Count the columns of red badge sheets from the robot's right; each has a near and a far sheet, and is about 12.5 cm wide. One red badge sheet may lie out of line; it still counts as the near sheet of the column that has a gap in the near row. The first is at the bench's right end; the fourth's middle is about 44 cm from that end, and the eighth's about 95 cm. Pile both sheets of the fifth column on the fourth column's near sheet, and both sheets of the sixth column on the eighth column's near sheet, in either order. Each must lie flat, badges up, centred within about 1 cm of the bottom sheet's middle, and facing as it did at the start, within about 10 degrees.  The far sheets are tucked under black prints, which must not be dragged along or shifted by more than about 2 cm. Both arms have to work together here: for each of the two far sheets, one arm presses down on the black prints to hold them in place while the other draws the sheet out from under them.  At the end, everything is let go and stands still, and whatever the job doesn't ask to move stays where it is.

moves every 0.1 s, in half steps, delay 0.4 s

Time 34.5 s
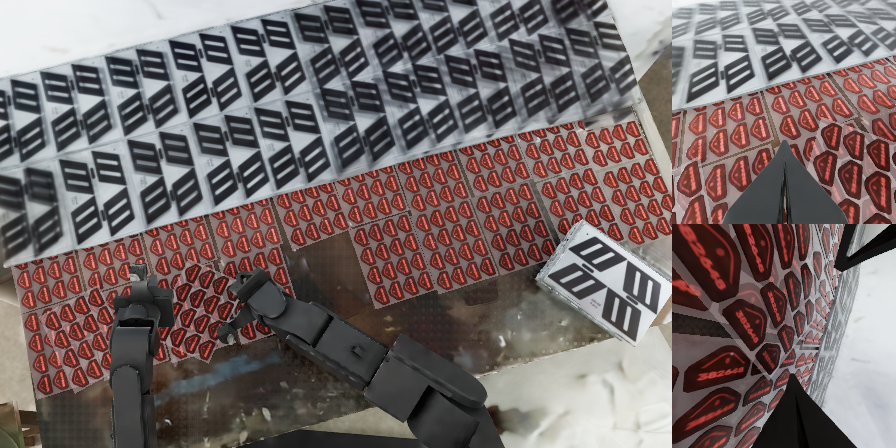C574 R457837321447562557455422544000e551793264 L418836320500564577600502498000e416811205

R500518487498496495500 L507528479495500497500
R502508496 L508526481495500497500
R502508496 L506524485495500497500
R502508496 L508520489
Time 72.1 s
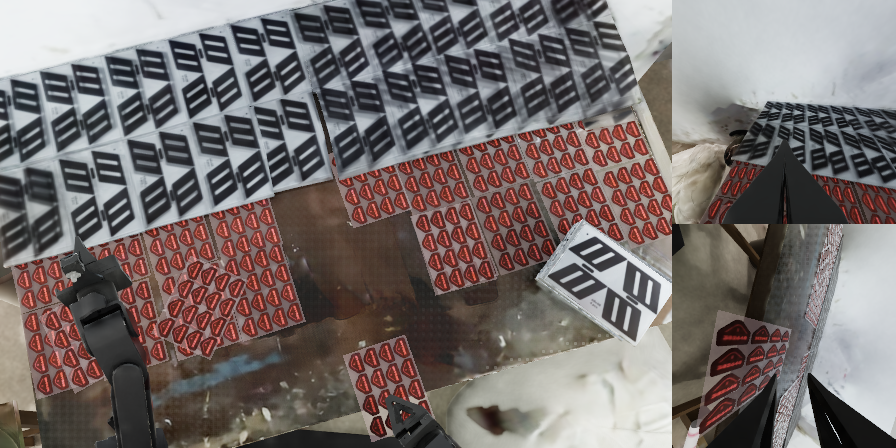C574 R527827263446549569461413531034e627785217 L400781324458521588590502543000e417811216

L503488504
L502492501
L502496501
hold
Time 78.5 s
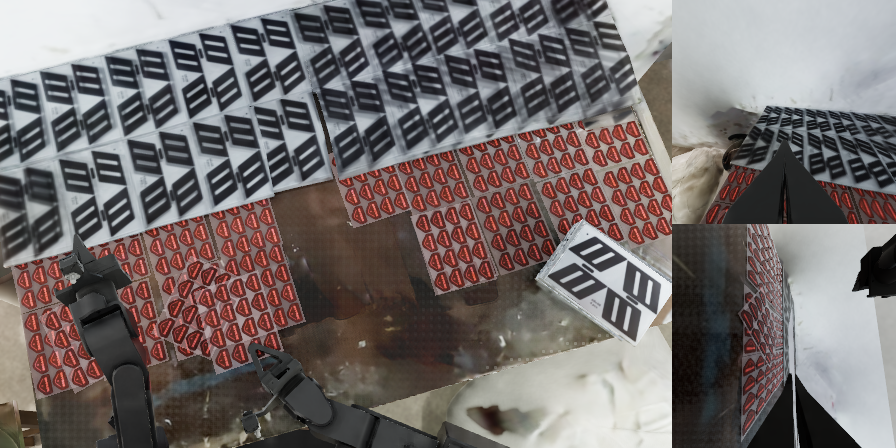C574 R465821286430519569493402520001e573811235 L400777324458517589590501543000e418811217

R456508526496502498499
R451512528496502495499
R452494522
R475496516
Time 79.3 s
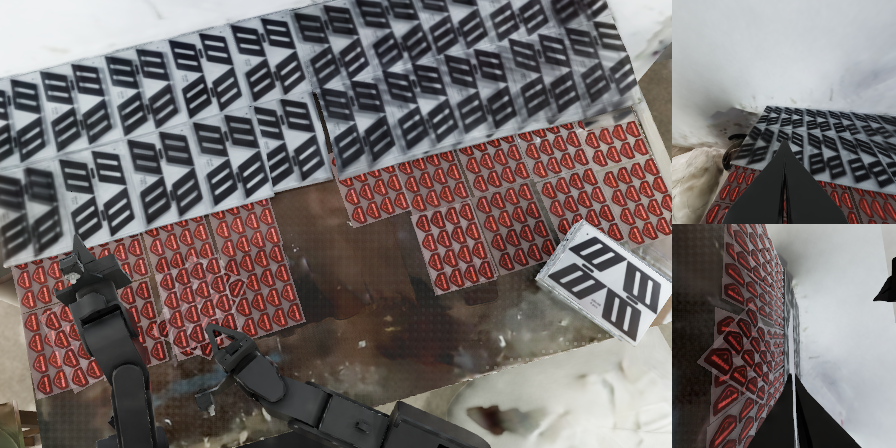C574 R446821295431524568491403524001e555809243 L400777324458517589590501543000e418811217

R496518498e498494512
R495518497
R498518499
R496520498
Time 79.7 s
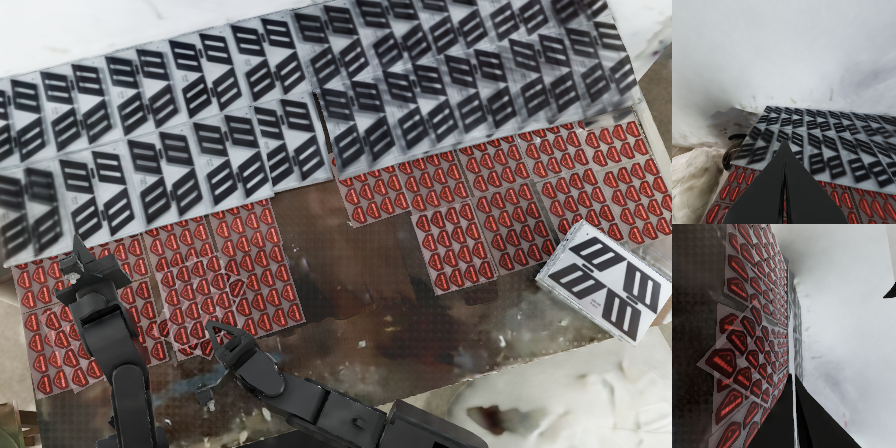C574 R446825297431524568491404525001e554809243 L400777324458517589590501543000e418811217

R494512494
R492506493
R493500492
R493500492
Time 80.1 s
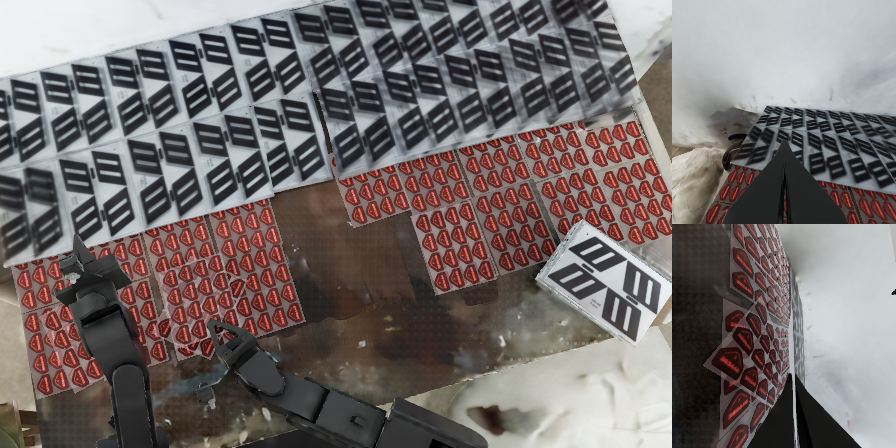C574 R446828298431524568491404526001e554808244 L400777324458517589590501543000e418811217

R495500493
R495500493
R496500495
R497498496
hold
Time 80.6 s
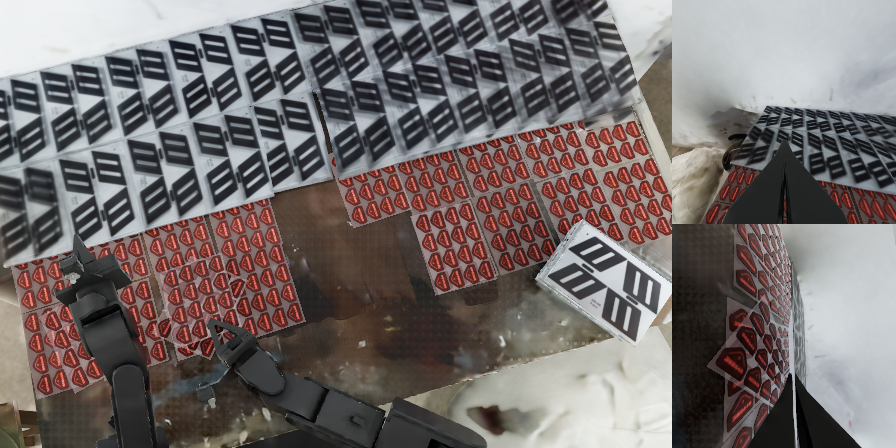C574 R446829298431525568491404526001e553808244 L400777324458517589590501543000e418811217

hold
hold
R499506497
R502514496500498500499
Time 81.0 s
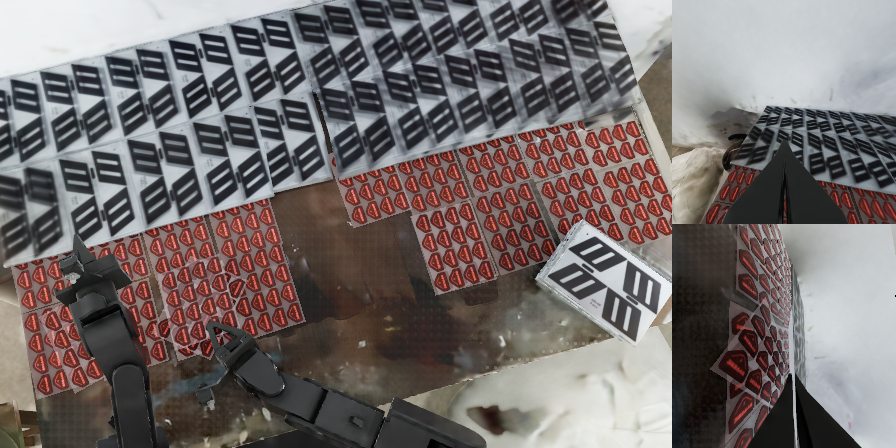C574 R445829297431525568491404525001e553808244 L400777324458517589590501543000e418811217

R504520497
R504522500
R504520500491500495514
R505520498483500493509
R502512501478502495515
R502504505477502496508e499490518
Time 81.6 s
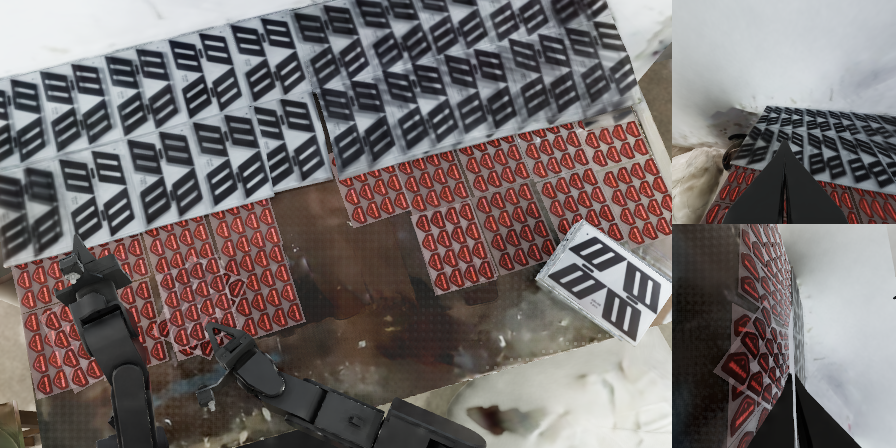C574 R445830297430524567491403524001e553808244 L400777324458517589590501543000e418811217

R496494507480502498512e497488521
R499492511487500495508
R499490497491500500500
R504492489
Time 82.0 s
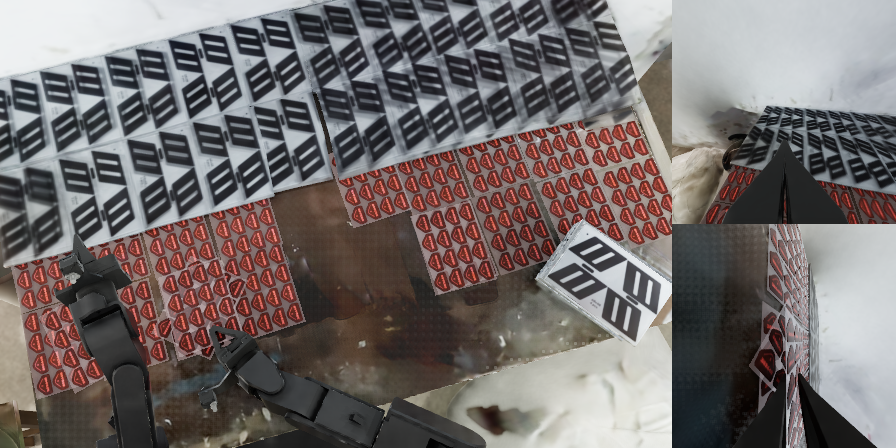C574 R446837295432537563485409537015e553808245 L400777324458517589590501543000e418811217

R511494483
R516500475
R515502469
R523506470
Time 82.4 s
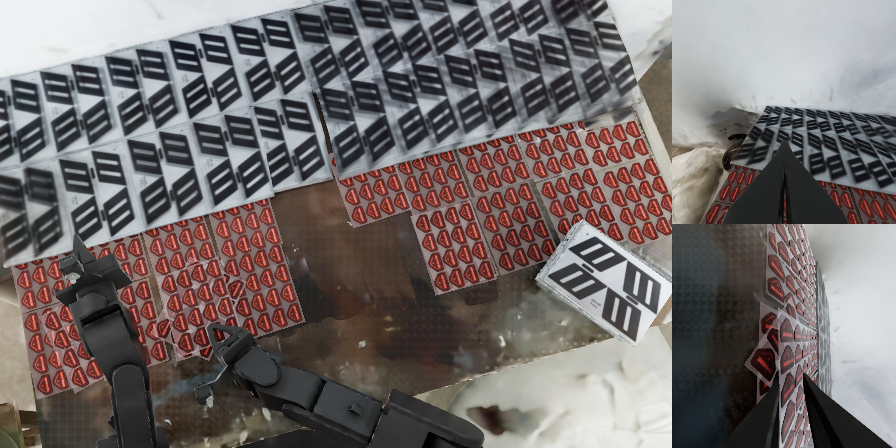C574 R445836295433544560482412545024e552807247 L400777324458517589590501543000e418811217

R528502470e531504494
R525494470e530502498
R523462478 L516508509496504500500
R525438491 L532516517494508499500
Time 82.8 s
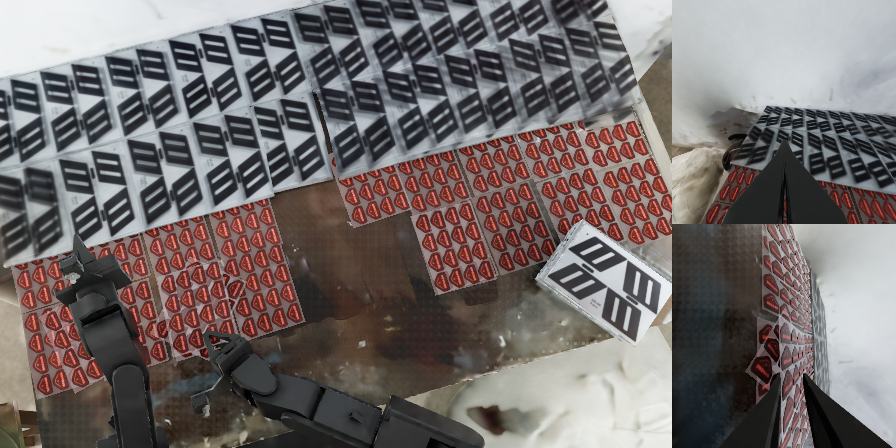C574 R444833291432542560485412545024e553808245 L400777324458517589590501543000e418811217

R523440504 L532514517496508500500
R538464539504502500500 L540522522494510499500
R558494561503504495500 L551528528491512500500
R573504579502506492500 L563536534489516499500
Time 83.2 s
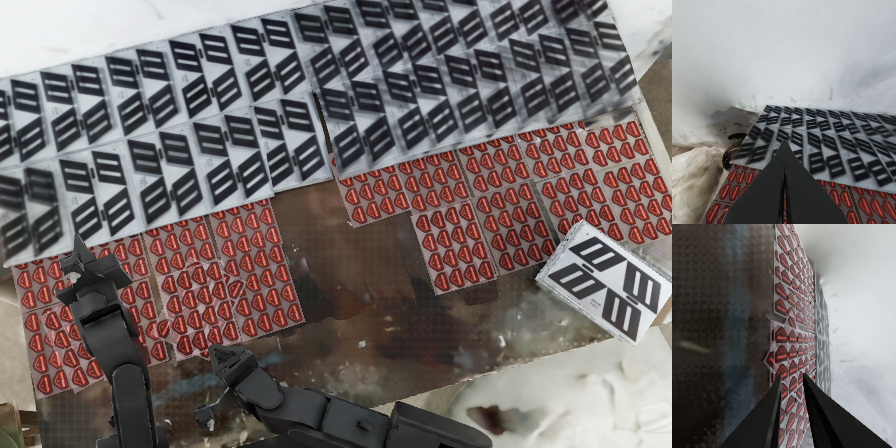C574 R447831284433545558482413547024e556808245 L402778325459518589591501542000e418811217

R554504555501506494500 L540528522491510500500
R549502552501504494495 L538530523491508500500
R552506556498502495495 L548532529489512499500
R571506579502506492500 L567540536488516498500
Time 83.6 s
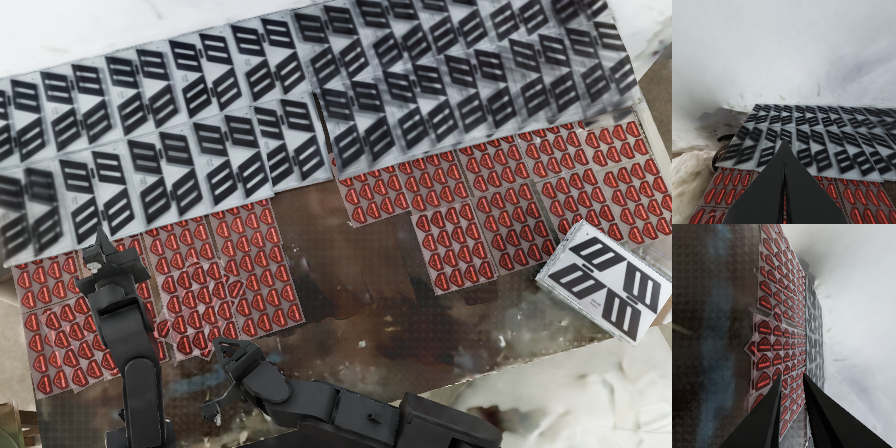C574 R452825289432544559482413545024e560806248 L411780329466520592594502534000e419811220

R560508565504508493500 L542530523491510500500
R556514556499506493500 L541530525491510500500
R555514557499504493500 L550534530489512499500
R573512579500506491500 L565538535488516498500
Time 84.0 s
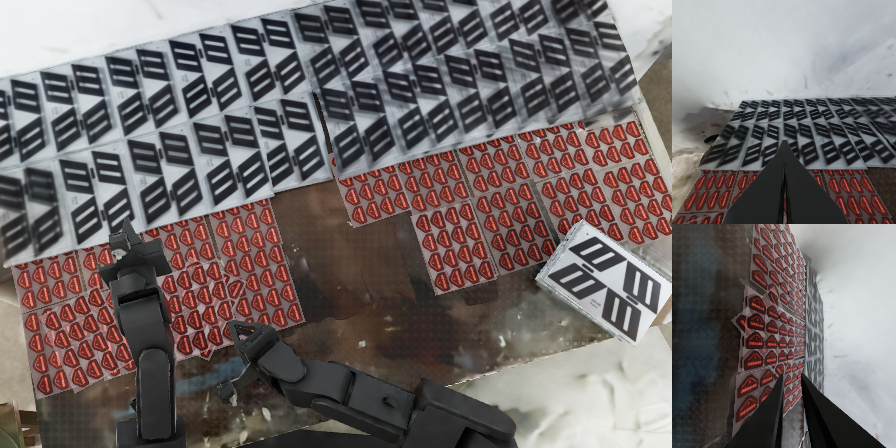C574 R458824297433545558480413544019e565803252 L420784334474525593596503526000e422812223

R564510567502508492500 L544530524491510500500
R561510560499508493495 L540532522491510500500
R557512558499504493495 L551536528489512499500
R572510576500506491500 L565540535487516500500
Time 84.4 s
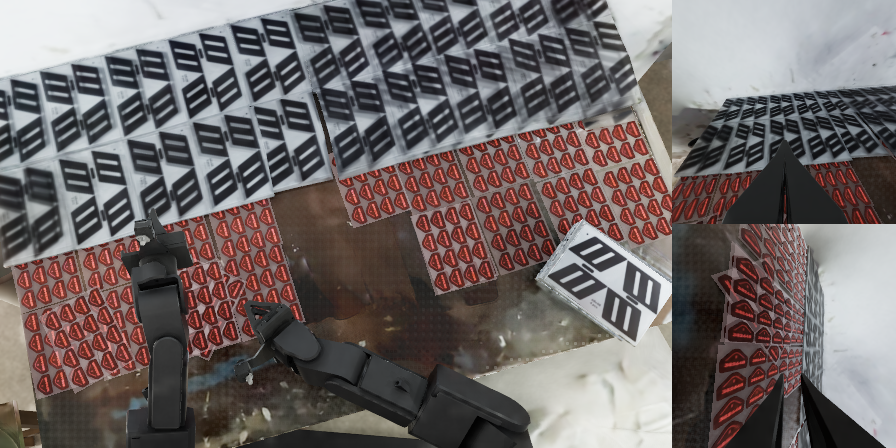C574 R465825306434547559477413544019e570800255 L429788339481530594598504518000e424812227

R567508566502508492500 L544530524491510500500
R562508561499508493500 L540530522491510500500
R559510559499504493500 L552536526489512499500
R576506578500506491500 L568540535488516498500
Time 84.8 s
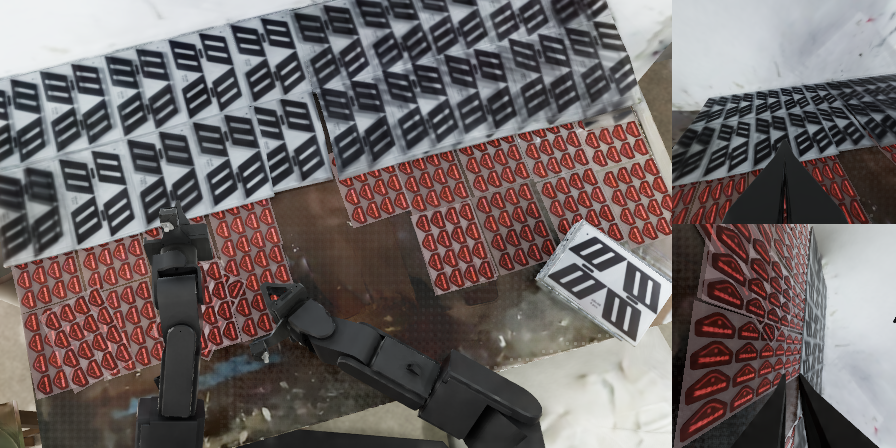C574 R472825315435549559474414544014e574796259 L439793343489535593599505510000e426812231

R569504565502508492500 L547530523490510497500
R567508561501510494500 L543532521489510499500
R561510559498506495500 L552536526488514500500
R575508575500506491500 L569540533487516500500
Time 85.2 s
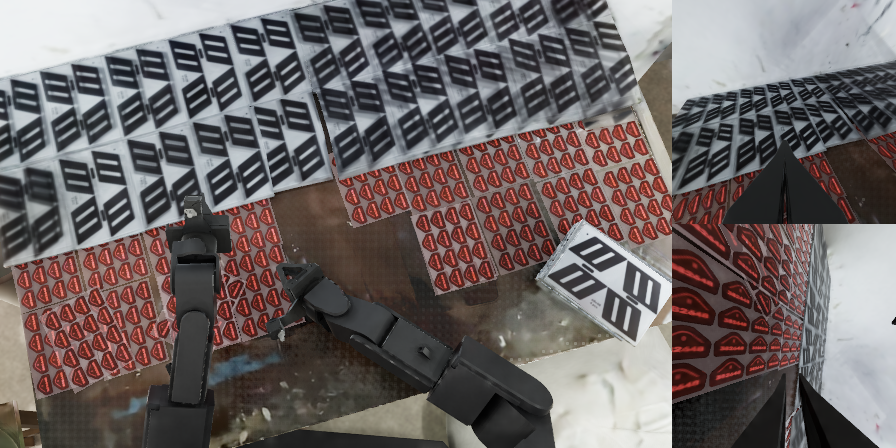C574 R478826324437551559471415544014e577792262 L448797348496539592600505502000e429811236

R567500566504508493500 L545530522491510500500
R567504561502510492494 L543534521489510499500
R565508560499506493494 L550538525488512498500
R576508573500506491500 L567540532488516498500
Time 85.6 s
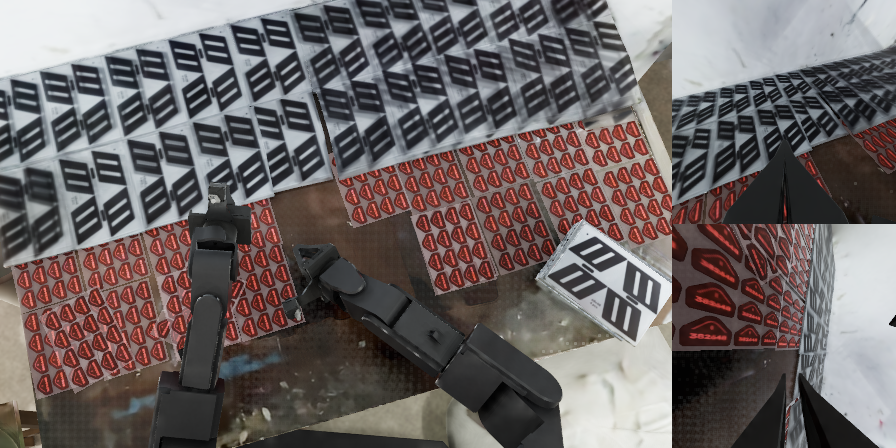C574 R486828332439553559469416544014e580788265 L457801353504544590600505493000e432810242

R565500560502508492500 L548530521491510500500
R565504556502508492500 L540534519490508501500
R567510557502506492500 L551538523488512500500
R582512572501508489500 L568540530488514500500
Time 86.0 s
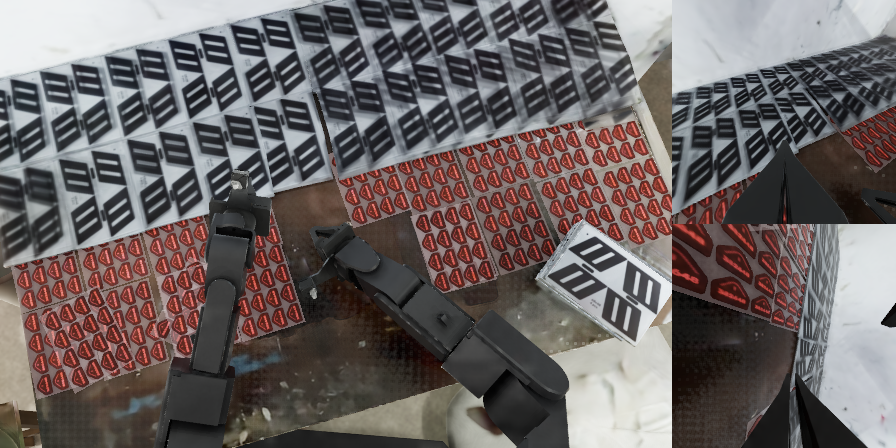C574 R493828342441554559467416544006e581783268 L467806358512549586599504485000e435808247

R561502556499506493500 L548530521491510500500
R555504553499506493500 L543534517491508500500
R557508554499504493500 L549538520491506500500
R574510570500508491500 L570540527491508500500
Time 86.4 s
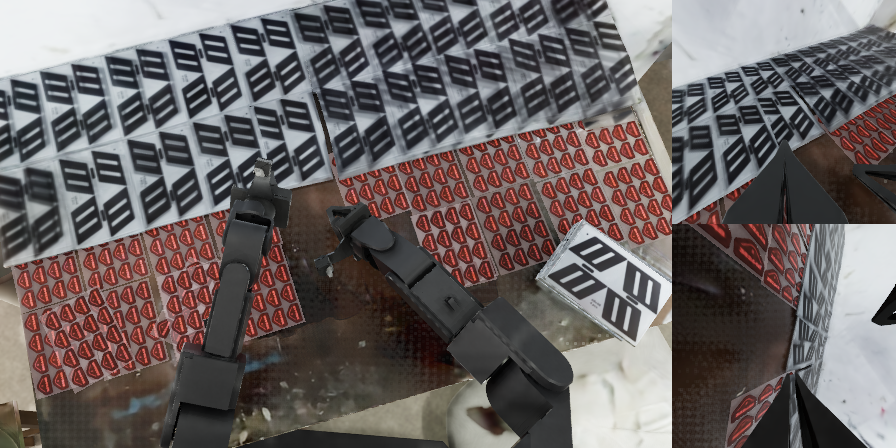C574 R501828352443555561465417543006e581778272 L476810363518553583597503477000e439806253

R546500550501506494500 L552530517493508501500
R532510533498504495494 L544534515493504501500
R530522523497500496494 L549538518
R543528530497504494500 L565542522495502502500
